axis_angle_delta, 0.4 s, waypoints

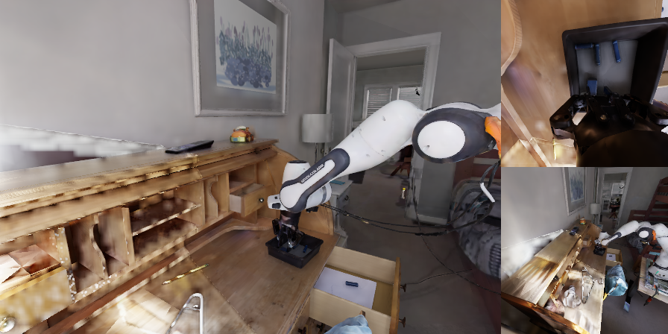R 744 26 39, 14 2 -99, -98 -10 -14, 39. Camera 167 679 543, 75 -63 -21, -64 -76 -1

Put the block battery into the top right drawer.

position: 1.0 0.2 -1.8; rotation: -0.09 -0.21 -0.97 1.5
